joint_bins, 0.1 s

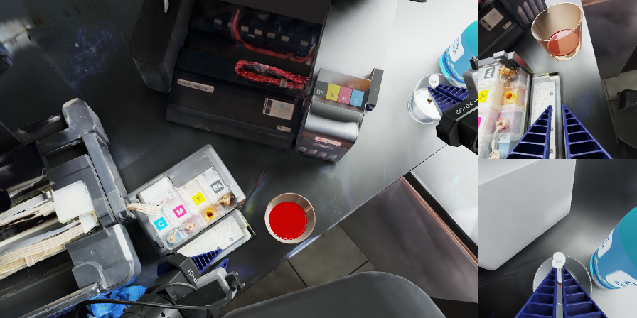R joints 67 -128 -9 -121 -115 -41 -106, 362 -382 71, 78 21 -59, 26 -97 0, 8. L joints 5 52 -48 -141 12 40 103, 204 26 24, 39 -67 -63, -92 -28 -27, 17. Camera 171 6 929, 20 -6 -98, -28 -96 0

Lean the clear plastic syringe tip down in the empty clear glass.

129 127 127 129 129 128 129 0 128 128 128 129 128 127 128 42
